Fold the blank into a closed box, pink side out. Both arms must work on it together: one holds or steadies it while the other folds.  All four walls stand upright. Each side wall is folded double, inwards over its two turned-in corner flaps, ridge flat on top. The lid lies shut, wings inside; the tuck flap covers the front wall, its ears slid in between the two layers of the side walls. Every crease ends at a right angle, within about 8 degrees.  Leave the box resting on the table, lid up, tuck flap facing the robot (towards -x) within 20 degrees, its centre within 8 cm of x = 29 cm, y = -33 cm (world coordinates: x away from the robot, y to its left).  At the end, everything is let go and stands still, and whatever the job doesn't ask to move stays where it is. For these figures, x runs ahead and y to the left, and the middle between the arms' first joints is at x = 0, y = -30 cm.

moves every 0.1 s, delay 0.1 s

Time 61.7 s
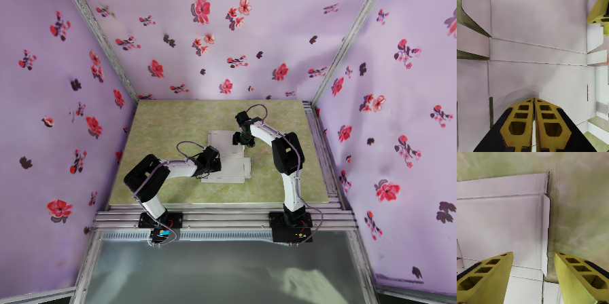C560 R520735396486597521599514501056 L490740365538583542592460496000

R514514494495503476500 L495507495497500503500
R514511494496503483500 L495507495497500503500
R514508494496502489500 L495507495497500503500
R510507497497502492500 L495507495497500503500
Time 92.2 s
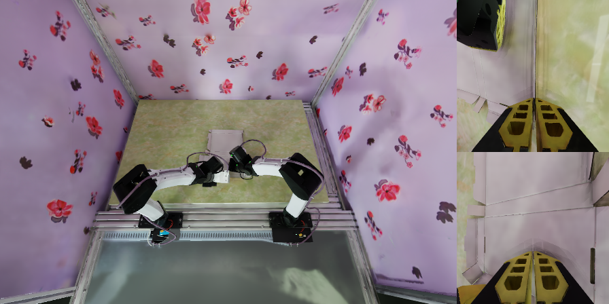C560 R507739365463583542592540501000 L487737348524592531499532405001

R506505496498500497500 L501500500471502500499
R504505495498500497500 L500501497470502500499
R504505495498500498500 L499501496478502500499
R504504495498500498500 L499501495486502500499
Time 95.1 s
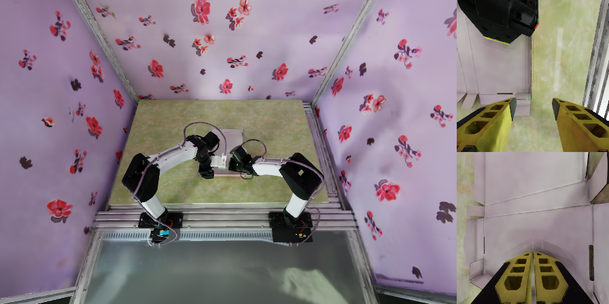C560 R508739365464583543592540501000 L483724349523597493501493400061

R504506495498500498500 L497484524500478497515
R503506495498500498500 L498487526499474498500
R503506495498500498500 L498491525497472498500
R504506495498500498500 L498494525496472499500
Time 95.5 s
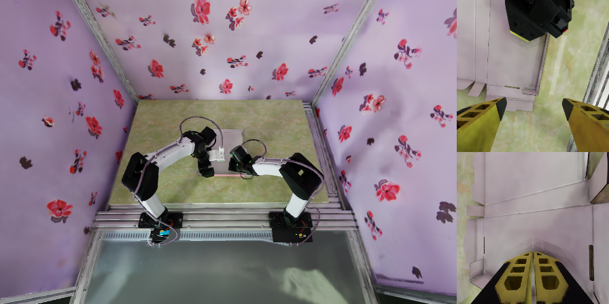C560 R508739365464583543592540501000 L482722354526597496519491402083

R503506495498500498500 L498494525496471498500
R503506495498500498500 L498493526496471498500
R503506495498500498500 L498493526496470498500
R504506495498500498500 L499493528497470498500
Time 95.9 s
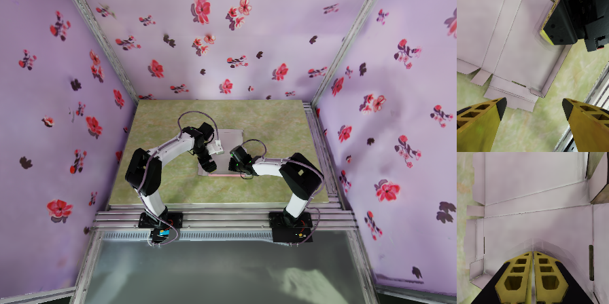C560 R508739365464583543592540501000 L480723361527596496544484412083

R504506495498500498500 L499493527497470499500
R503506495498500498500 L499493527497470499500
R503506495498500498500 L498493528497470498500
R504506495498500498500 L497494529497470498500
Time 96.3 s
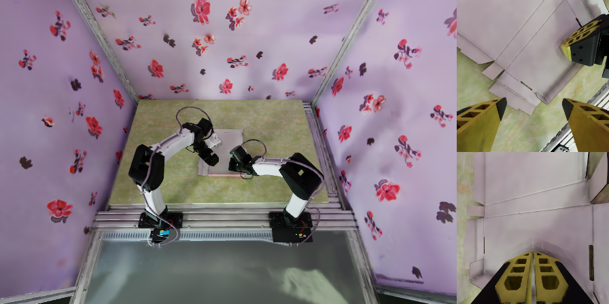C560 R508739365464583543592540501000 L479723367528596498567479429083

R504506495498500498500 L497494529497470499500
R503506495498500498500 L498494529497470499500
R503506495498500498500 L498493529497470499500
R504506495498500498500 L497493528497470499500
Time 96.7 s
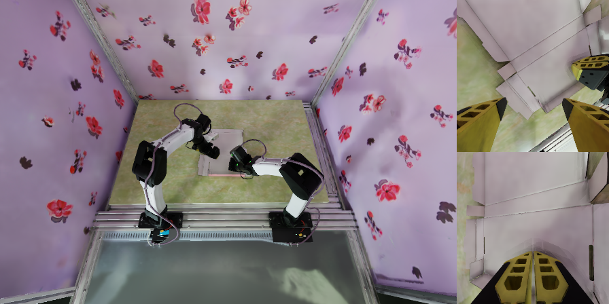C560 R508739365464583543592540501000 L478724374529596500583475451083

R503506495498500498500 L496493528497470499500
R504506495498500498500 L496494527497470499500
R503506495498500498500 L495494527496470500500
R503506495498500498500 L495495527496470500500
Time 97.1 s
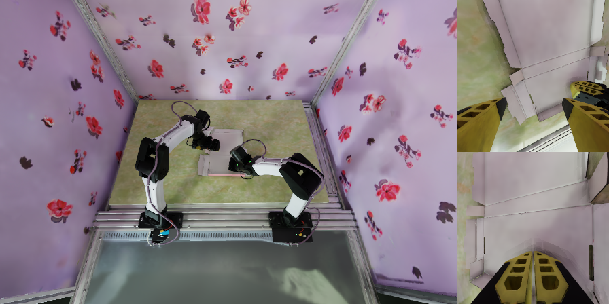C560 R508739365464583543592540501000 L478724381530595502593472477083

R503506495498500498500 L495506521498477500500
R503506495498500498500 L496516513500485501500
R504506495498500498500 L497521508502492501500
R503506495498500498500 L498523508503495501500
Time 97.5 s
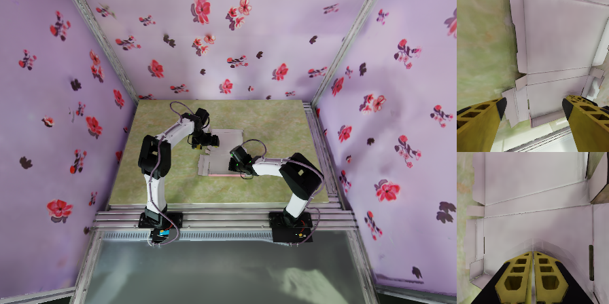C560 R508739365464583543592540501000 L477727384529596502596471497083

R503506495498500498500 L499519511505497501500
R503506495498500498500 L500514514507497500500
R504506495498500498500 L501510514507498500500
R504506495498500498500 L500509513507498500500
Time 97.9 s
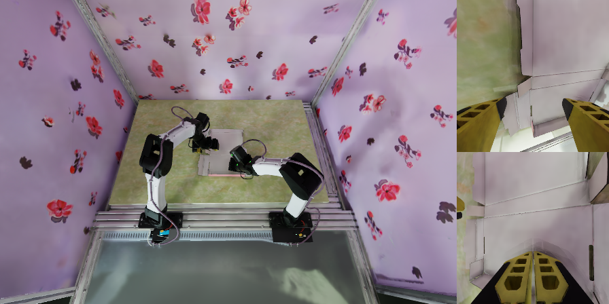C560 R508739365464583543592540501000 L476733383529596500596471500083

R503506495498500498500 L500509513506498501500
R503506495498500498500 L500509512506498501500
R503506495498500498500 L500510511506498501500
R503506495498500498500 L499508510506498501500
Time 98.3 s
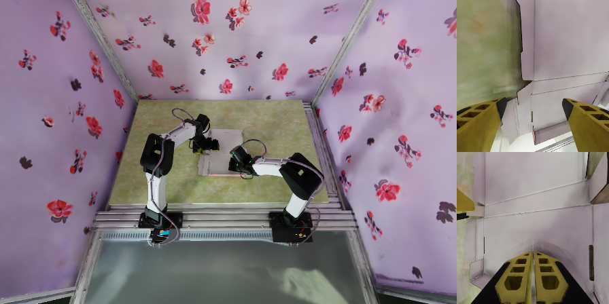C560 R508739365464583543592540501000 L476736384529596501596471500083

R503506495498500498500 L499504510505498501500
R503506495498500498500 L499502511506498501500
R504506495498500498500 L500500511506498501500
R503506495498500498500 L500500511506498501500
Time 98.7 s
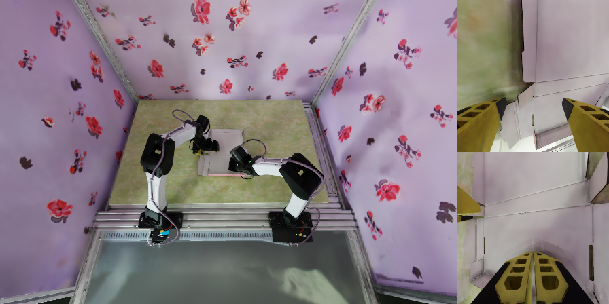C560 R508739365464583543592540501000 L476738383529596501596471500083

R503506495498500498500 L499500510505498501500
R504506495498500498500 L499500509505498501500
R504506495498500498500 L498500507504499502500
R504506495498500498500 L497499505503499502500
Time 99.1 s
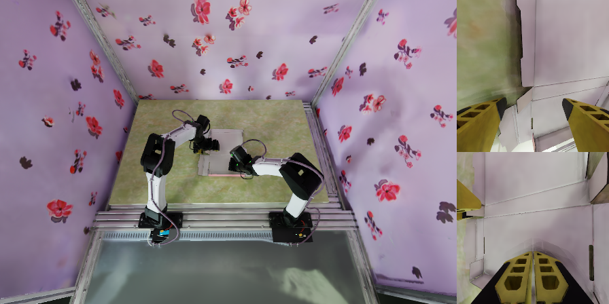C560 R508739365464583543592540501000 L477738385530595504595470500083

R503506495498500498500 L498499504
R503506495498500498500 L498499504
R504506495498500498500 L498499503502500501460
R503506495498500498500 L498499503502500501460
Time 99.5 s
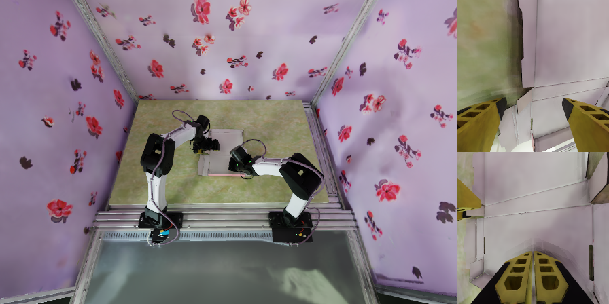C560 R508739365464583543592540501000 L477738385529595505596470501074

R503506495498500498500 L499498502501501501460
R504506495498500498500 L500497500500501500463
R503506495498500498500 L500497499500501500473
R503506495498500498500 L501497499500501500493
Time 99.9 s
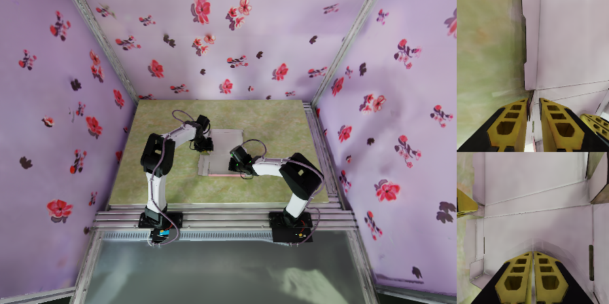C560 R508739365464583543592540501000 L476738386528596506596472501010

R504506495498500498500 L501497499
R503506495498500498500 L501498499
R503506495498500498500 L501497499
R503506495498500498500 L500498499500501500539
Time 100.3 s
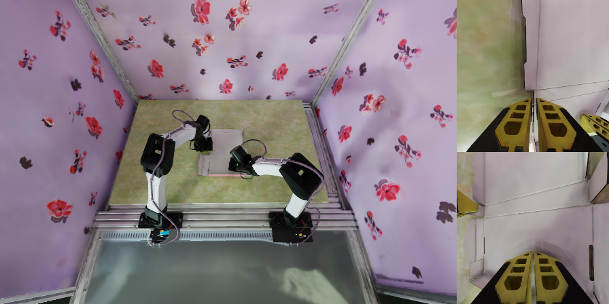C560 R508739365464583543592540501000 L476738386528596506596472501006

R504506495498500498500 L500498499500501500539
R503506495498500498500 L500498500500500500520
R504506495498500498500 L500497500
R503506495498500498500 L500498501
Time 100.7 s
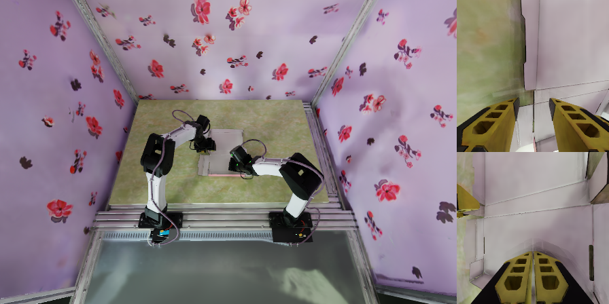C560 R508739365464583543592540501000 L476738386528596506596472500045

R503506495498500498500 L500498501
R503506495498500498500 L501499501500500505511
R503506495498500498500 L501501501500500511511
R503506495498500498500 L501503502500500516505
R504506495498500498500 L501511498498500519500
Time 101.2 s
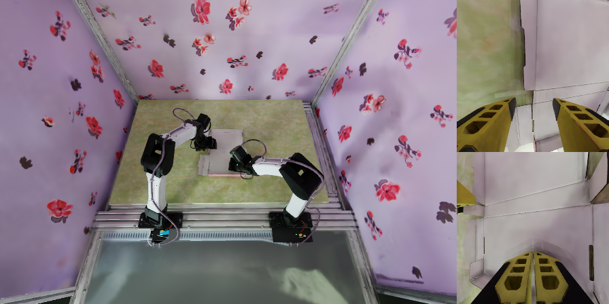C560 R508739365464583543592540501000 L477736388524597509597476499055

R503506495498500498500 L497519494495498521500
R503506495498500498500 L492522492494496523500
R503506495498500498500 L490518492495496518500
R504506495498500498500 L490514493496496512500
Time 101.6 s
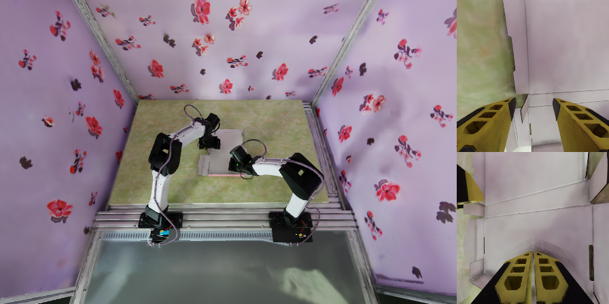C560 R508739365464583543592540501000 L479737389509599510600492496055

R503506495498499498500 L489512493496496508500
R503506495498500498500 L491511495496496505500
R503506495498500498500 L493511495496496504500
R503506495498500498500 L495511495497497504500
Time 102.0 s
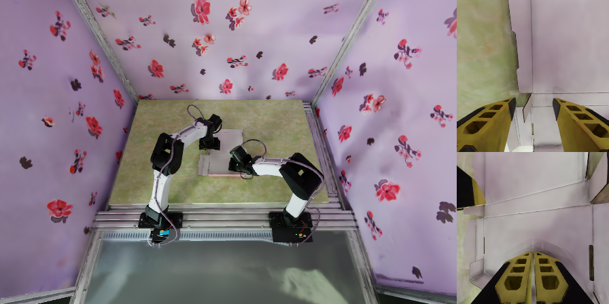C560 R508739365464583543592540501000 L478737388503600509600497497055

R503506495498500498500 L496510496497497503500
R503506495498500498500 L497507497498498502500
R503506495498500498500 L499503498
R504506495498500498500
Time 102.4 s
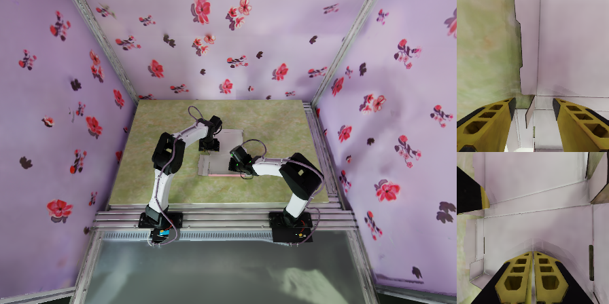C560 R508739365464583543592540501000 L477740387500600507600500499055

R503506495498500498500
R503506495498500498500
R503506495498500498500 L501500500500501500460
R503506495498500498500 L501500500500501500460
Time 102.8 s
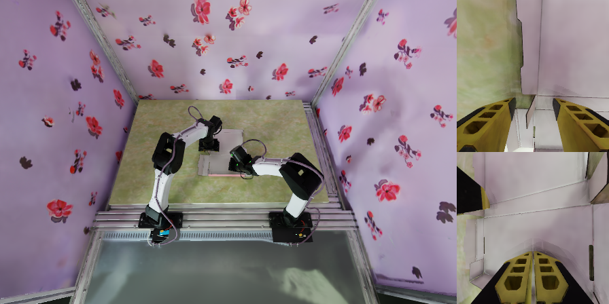C560 R508739365464583543592540501000 L476740387499600507600501500045

R504506495498500498500 L501500500500501500464
R503506495498500498500 L501500500500501500483
R503506495498500498500
R504506495498500498500
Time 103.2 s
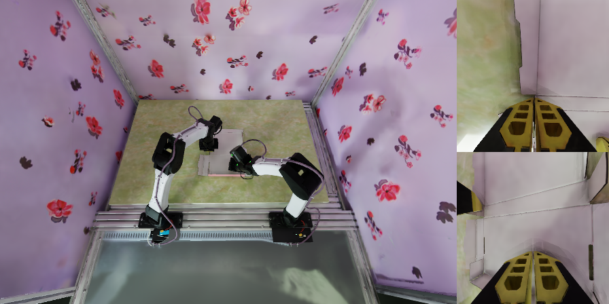C560 R508739365464583543592540501000 L476740387499600507600501500000

R504506495498500498500
R504506495498500498500
R504506495498499498500
R504506495498500498500
R504506495498500498500
R503506495498500498500
R504506495498500498500
R504506495498500498500
R503506495498500498500
R504506494498499498500
R504507495498499498500 L500500500500500500540
R504508495498500498500 L500500500500500500540
R504508495498500498500 L500495500500500500539
R504508494498500498500 L500489499500500500516
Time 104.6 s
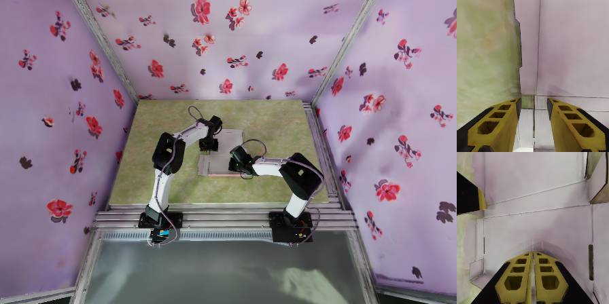C560 R508739365464583543592540501000 L477740387499600507600501500042

R504508495498500498500 L500478498500500500508
R504508495498500498500 L499470496
R504508495498500498500 L499459495
R504508495498500498500 L498450493
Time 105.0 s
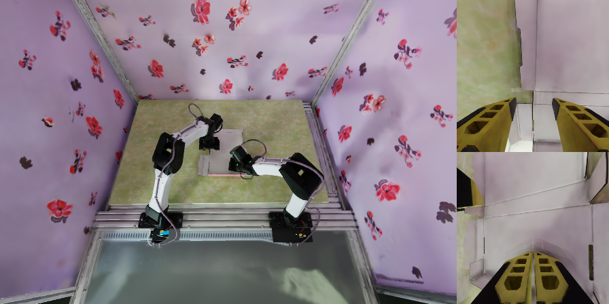C560 R508739365464583543592540501000 L477736388499600506600501499054

R504508495498500498500 L497454493
R503508495498499498500 L497463492
R503508495498499498500 L496471491
R504508495498500498500 L496476509505499495512
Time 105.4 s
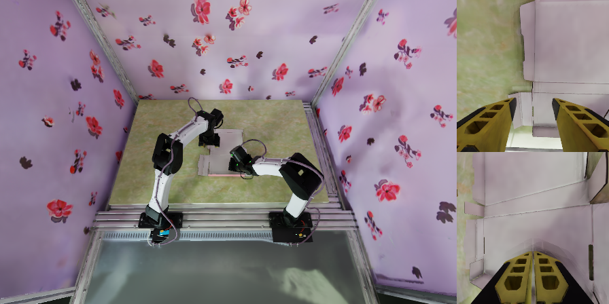C560 R508739365464583543592540501000 L477728387498600505600502499054

R504508495498500498500 L498478527510498491512
R504508495498500498500 L499479534512498490507
R503508495498500498500 L500482545515498487500
R504508495498500498500 L503486552516498485500
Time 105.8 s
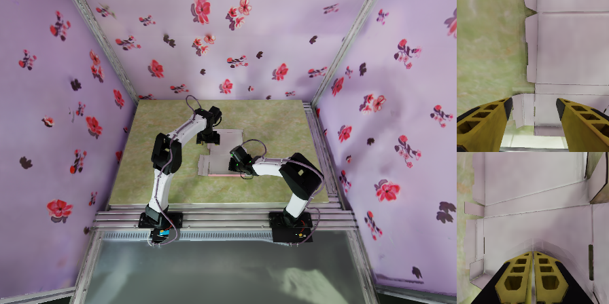C560 R508739365464583543592540501000 L476726391500600508600500500066

R504508495498500498500 L506488549515499485500
R504508495498500498500 L508491552515499485500
R504508495498499498500 L508496554515500485500
R504508495498500498500 L508498550514500485500
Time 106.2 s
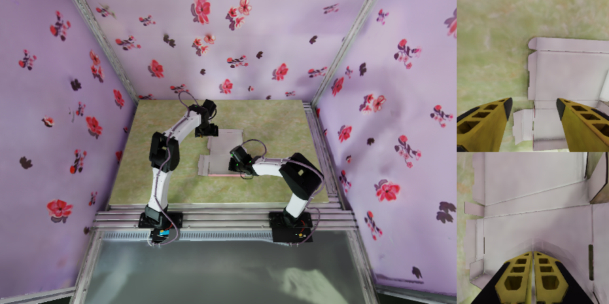C560 R508739365464583543592540501000 L475723403509598520600491501066

R503508495498500498500 L507496553515500485500
R504508495498500498500 L508493556517499484500
R504508495498500498500 L509490554517500485500
R504508495498500498500 L508501540513500487500
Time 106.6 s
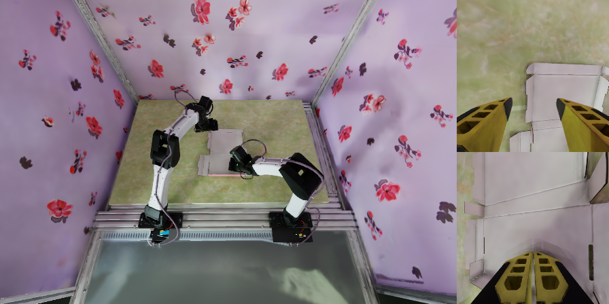C560 R508739365464583543592540501000 L475726415517594529598481502066

R504508495498500498500 L508510527510501490500
R504508495498500498500 L508516518508501492500
R503508495498499498500 L506521513506501494500
R503508495498499498500 L505520511505501495500
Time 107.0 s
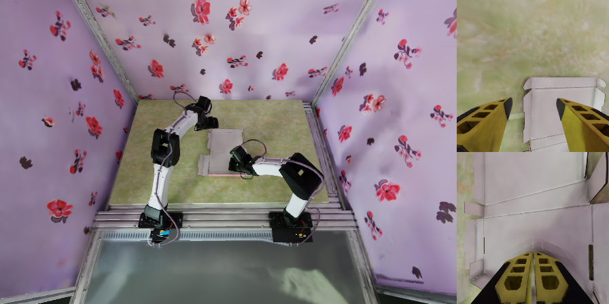C560 R508739365464583543592540501000 L476729421522591534597476501066

R504508495498500498500 L505515512505501494500
R504508495498500498500 L505511511505501495500
R504508495498500498500 L505509511505501495500
R504508495498500498500 L504510510505501495500
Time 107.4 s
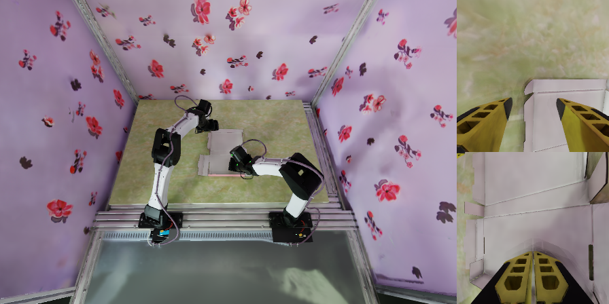C560 R508739365464583543592540501000 L476734421522591535597476501066

R503508495498500498500 L504511508504501495500
R504508495498500498500 L503512508504501495500
R504508495498500498500 L504509508504501495500
R504508495498499498500 L504506508504501495500
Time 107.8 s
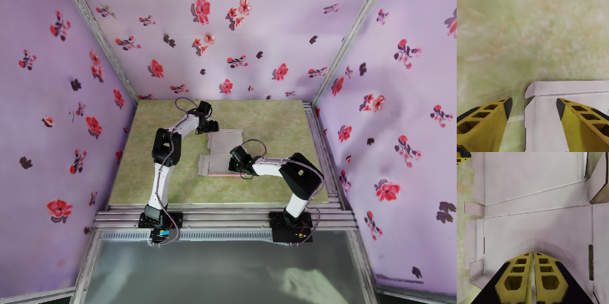C560 R508739365464583543592540501000 L476737422522591535597476501066

R504508495498499498500 L504503508504501495500
R504508494498500498500 L503502508503501495500
R503508495498500498500 L503502507503501495500
R504508495498500498500 L502502506503501496500
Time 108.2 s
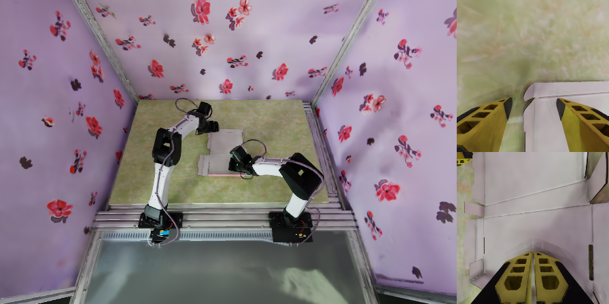C560 R508739365464583543592540501000 L477738422524590536597475500066

R504508495498500498500 L501500506503500497500
R504508495498500498500 L500499505
R504508495498500498500
R503508495498499498500
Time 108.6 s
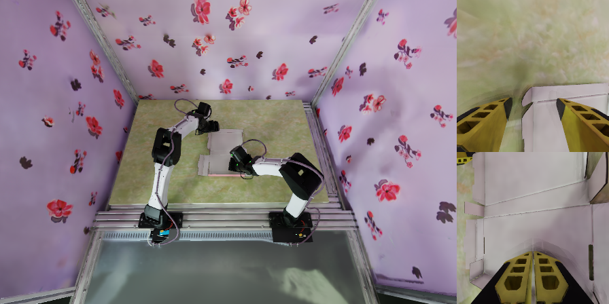C560 R508739365464583543592540501000 L477738424527588538596471499066

R504508495498500498500
R504508494498500498500
R504508495498500498500
R504508495498500498500 L499500499499500501460
R504508495498500498500 L499500499499500501460
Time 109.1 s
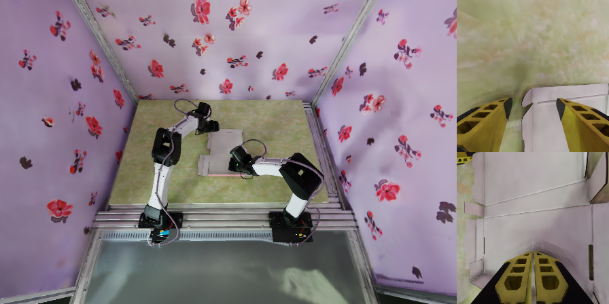C560 R508739365464583543592540501000 L477738424527588538596471499057

R504508495498499498500 L500500499499500501461
R504508495498500498500 L500500499499500501480
R503508494498500498500 L499500499499500501491
R504508494498500498500
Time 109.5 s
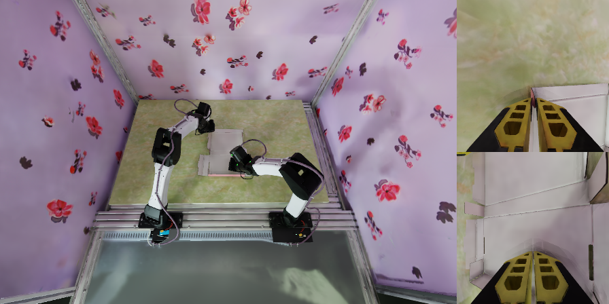C560 R508739365464583543592540501000 L477738424527588538596471499006

R504508495498500498500
R504508495498500498500
R503508495498499498500 L500497501501500500540
R504508495498499498500 L501496502501500500540
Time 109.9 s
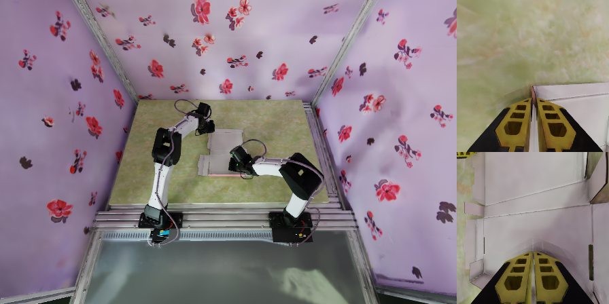C560 R508739365464583543592540501000 L477739423526589537596472499015

R504508495498500498500 L501496502501500500520
R504508495498500498500 L500497502
R504508494498500498500
R503508495498500498500
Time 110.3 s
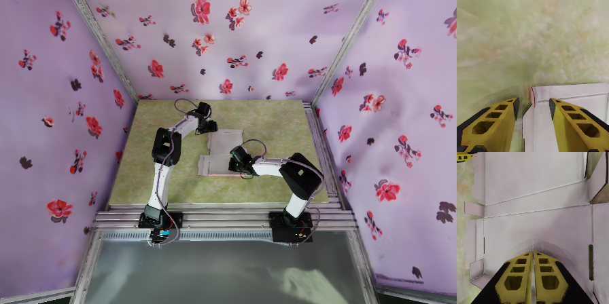C560 R508739365464583543592540501000 L477738424527589537596471499045

R504508495498500498500 L499501501501500506510
R504508495498499498500 L499502502501500511510
R503508495498499498500 L499504503501500516506
R503508495498500498500 L499506501500500519500
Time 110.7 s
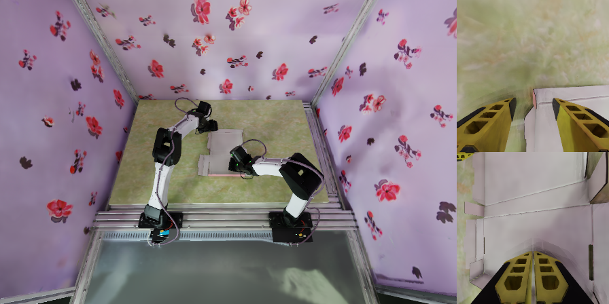C560 R508739365464583543592540501000 L476738425523589539597476499055

R503508495498500498500 L500508498499500521500
R504508495498500498500 L497509497498499522500
R503508495498500498500 L494508496498499517500
R504508495498500498500 L491507494498499512500
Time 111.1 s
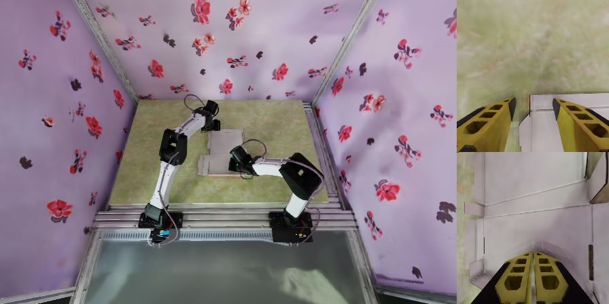C560 R508739365464583543592540501000 L478739427508591540600492498055

R504508495498500498500 L491505493498499508500
R503508495498499498500 L494503496499499505500
R504508495498499498500 L495503497499499503500
R504508495498500498500 L497503498
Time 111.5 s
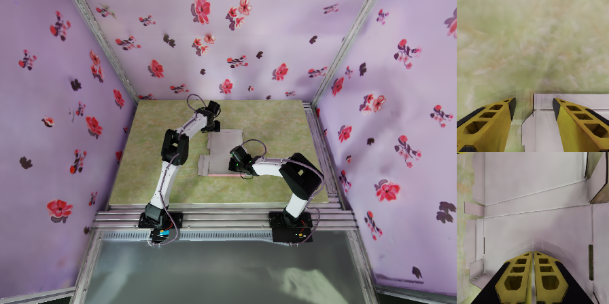C560 R508739365464583543592540501000 L477739426502592538600498498055

R504508495498500498500 L498502498
R504508495498500498500 L499502498
R503508495498500498500 L500502499
R503508494498500498500 L500502499
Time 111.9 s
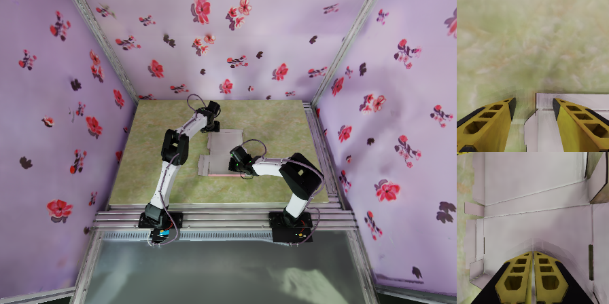C560 R508739365464583543592540501000 L476739426500592538600500499055

R504508494498499498500 L501502499
R504508495498499498500 L501502499
R504508495498500498500 L501502499
R503508495498500498500 L501501499
R504508495498500498500 L501502499
R504508495498500498500
R503508495498500498500
R504508494498499498500 L502501498500500500484
R504508495498499498500 L502501498500500500484
R503508495498500498500 L502501498500500500491
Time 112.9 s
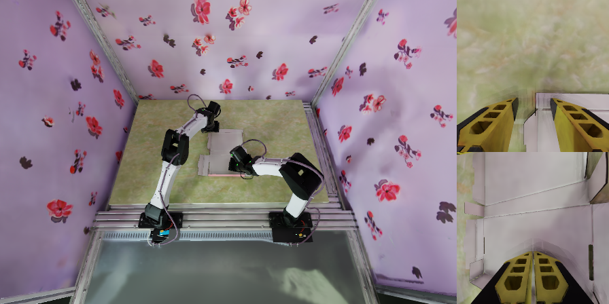C560 R508739365464583543592540501000 L476740426500592538600500499044

R503508495498500498500
R504508495498500498500
R504508495498499498500
R504508494498499498500
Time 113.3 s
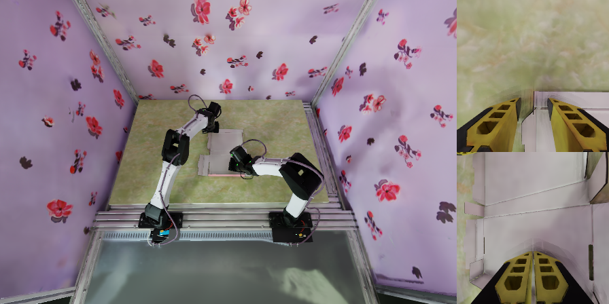C560 R508739365464583543592540501000 L477740425500593537600501498039

R504508495498500498500
R504508495498500498500
R504508495498500498500
R503508494498500498500
R504508495498500498500
R504508495498500498500 L500499501501499500460
R504508495498499498500 L500499501501499500460
R503508495498499498500 L497499500500499500484
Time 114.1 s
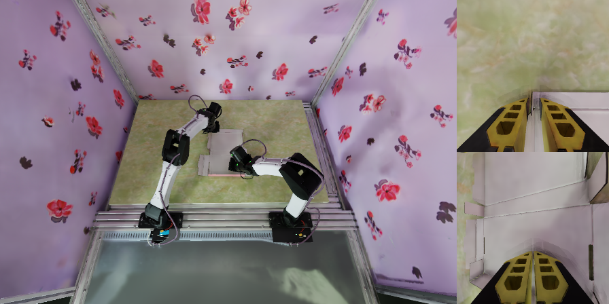C560 R508739365464583543592540501000 L477740425500592539600501498008

R503508494498500498500
R503508494498500498500
R504508494498500498500 L502499498
R504508494498499498500 L502499498
R503508494498499498500 L502499498
R503508494498499498500 L501499498
R504508494497500498500 L501499498
R504508494498500498500 L502499498
R503508494498500498500 L502499498
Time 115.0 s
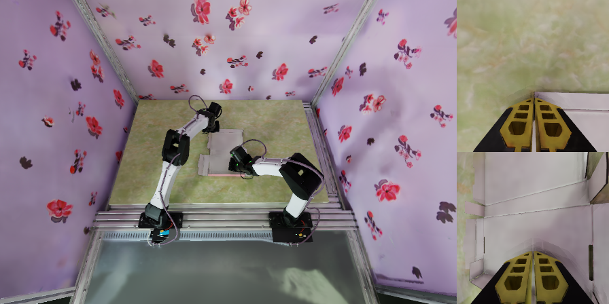C560 R508739365464583543592540501000 L477740425499592539600501499000

R504508494498499498500 L501499498
R504508494498499498500
R503508494498499498500
R503508494498500498500 L500499499
R503508494497500498500 L500498500
R503508494498500498500 L500498500499501500540
R504508494498499498500 L501498501499501500540
R504508494498499498500 L501498502500501500540
R503508494498499498500 L502497502500501500516
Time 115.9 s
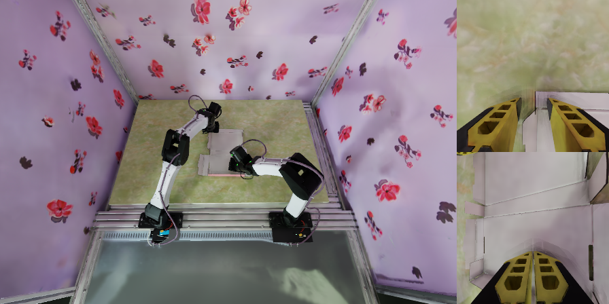C560 R508739365464583543592540501000 L477740425499592539600501499042

R504508494497500498500 L502498502500501500508
R504508494497500498500 L501497503
R503508494498500498500 L501498503
R503508494498499498500 L501498505
